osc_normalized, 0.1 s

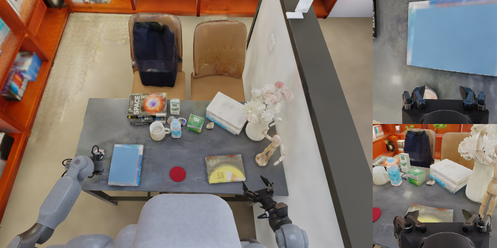R 302 -326 235, 80 23 -55, 28 -96 0, 89. L 431 421 61, 38 0 -93, -93 -5 -38, 72. Camera 45 -37 1296, 45 1 -89, 1 -100 0

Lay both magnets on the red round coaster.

[0.000, 0.000, 0.000, 0.000, 0.000, 0.000, -1.00, 0.049, 0.051, -0.011, -0.010, 0.095, 0.003, -0.69]
